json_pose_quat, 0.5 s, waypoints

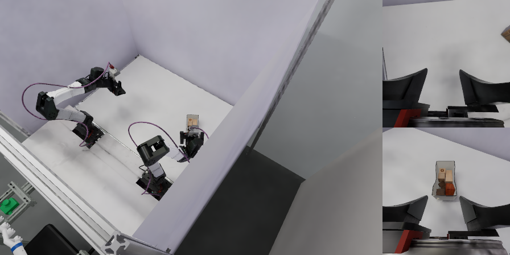R 341 -308 94, 78 56 -27, 58 -82 -2, 90. L 312 266 181, 80 -24 -55, -24 -97 7, 91. Camera -210 -711 1301, 42 31 -85, 59 -81 0
{"right": {"position": [0.341, -0.308, 0.094], "rotation": [0.189, -0.762, -0.235, -0.573], "gripper": 0.090}, "left": {"position": [0.312, 0.266, 0.181], "rotation": [0.090, 0.875, -0.091, 0.466], "gripper": 0.091}}

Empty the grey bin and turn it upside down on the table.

{"right": {"position": [0.397, -0.271, 0.043], "rotation": [0.183, -0.763, -0.236, -0.573]}}
